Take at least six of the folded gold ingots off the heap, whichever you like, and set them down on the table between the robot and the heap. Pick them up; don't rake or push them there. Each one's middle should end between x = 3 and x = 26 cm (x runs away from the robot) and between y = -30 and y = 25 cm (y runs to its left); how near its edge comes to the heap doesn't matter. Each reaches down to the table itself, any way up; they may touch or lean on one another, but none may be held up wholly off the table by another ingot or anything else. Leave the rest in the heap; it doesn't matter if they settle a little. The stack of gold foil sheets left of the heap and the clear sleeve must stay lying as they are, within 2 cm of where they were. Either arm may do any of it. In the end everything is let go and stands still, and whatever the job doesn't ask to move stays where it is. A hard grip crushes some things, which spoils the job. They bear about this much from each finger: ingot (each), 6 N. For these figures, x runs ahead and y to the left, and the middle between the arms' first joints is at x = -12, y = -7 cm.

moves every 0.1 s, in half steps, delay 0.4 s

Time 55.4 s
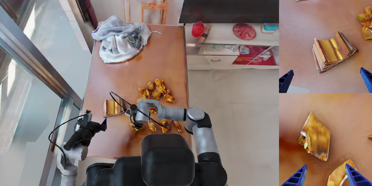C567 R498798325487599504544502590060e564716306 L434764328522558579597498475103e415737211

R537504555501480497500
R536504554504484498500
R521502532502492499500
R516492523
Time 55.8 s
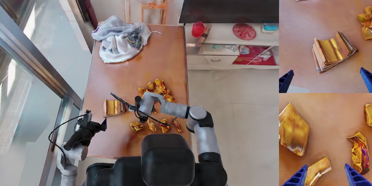C567 R505798335489599503528500596059e566713307 L434764328522558579597498475103e415737211

R515484521
R516482523500500500500
R514486520
R511488517
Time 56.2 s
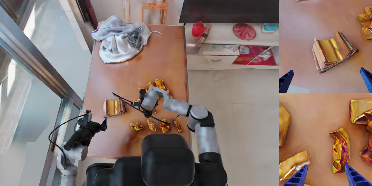C567 R511799343490599503518499598059e567712307 L434764328522558579597498475103e415737211

R509492513502500499500
R507492510
R507492510
R507492510
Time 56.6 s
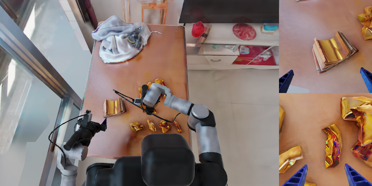C567 R514796347490599503518499598059e567710308 L434764328522558579597498475103e415737211

R507492510500498500500
R506494508
R503496505
hold
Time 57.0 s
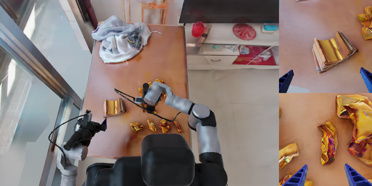C567 R515795349490599504517498598059e568710308 L434764328522558579597498475103e415737211

hold
hold
hold
R500516500
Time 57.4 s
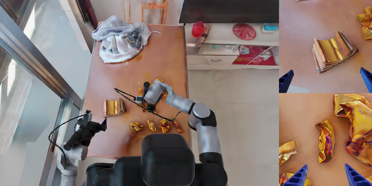C567 R516794350490599504516498599059e568709308 L434764328522558579597498475103e415737211

R500532500
R499554498498502496500
R500562500
R502554499
R504544500
R497536499
